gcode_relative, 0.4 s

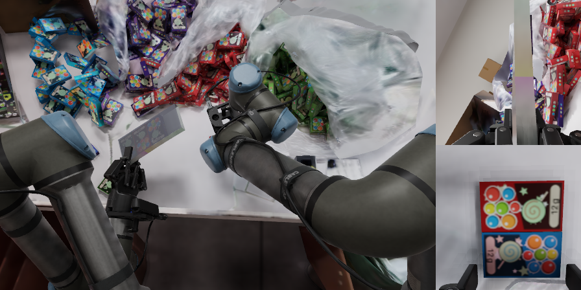R 582 -58 18, 0 0 -100, 96 29 0, 88. L 489 237 132, 99 -12 9, 1 -49 -87, 23. Camera 81 22 1023, 43 -1 -90, -2 -100 0

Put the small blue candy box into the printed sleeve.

T1 G91 G1 X-0.3 Y-0.3 Z-1.6 A0.0 B0.0 C0.0 S72.6
T2 G91 G1 X0.0 Y0.0 Z0.0 A0.0 B0.0 C0.0 S0.0
